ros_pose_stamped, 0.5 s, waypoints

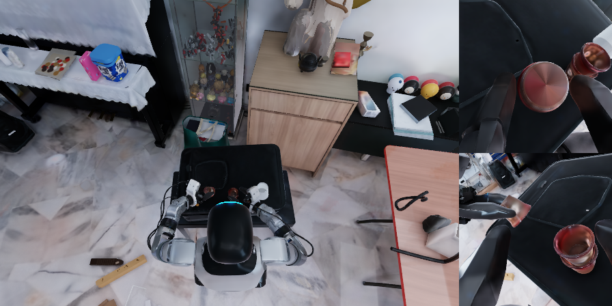R 286 -34 816, 64 72 -27, 64 -69 -34, 68. L 321 99 784, 57 -66 -50, -54 -75 38, 42. Camera -134 -16 1846, 53 1 -85, -1 -100 -2
right_pose: {position: {x: 0.2865, y: -0.0342, z: 0.8158}, orientation: {x: -0.773, y: -0.194, z: -0.497, w: 0.343}}
right_gripper: {position: 0.0680}
left_pose: {position: {x: 0.3211, y: 0.0987, z: 0.7843}, orientation: {x: 0.847, y: -0.176, z: 0.398, w: 0.305}}
left_gripper: {position: 0.0418}

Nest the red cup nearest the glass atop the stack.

right_pose: {position: {x: 0.2735, y: -0.0261, z: 0.8603}, orientation: {x: -0.752, y: 0.063, z: -0.433, w: 0.494}}
right_gripper: {position: 0.0694}
left_pose: {position: {x: 0.3086, y: 0.0634, z: 0.8426}, orientation: {x: 0.685, y: -0.079, z: 0.492, w: 0.531}}
left_gripper: {position: 0.0278}
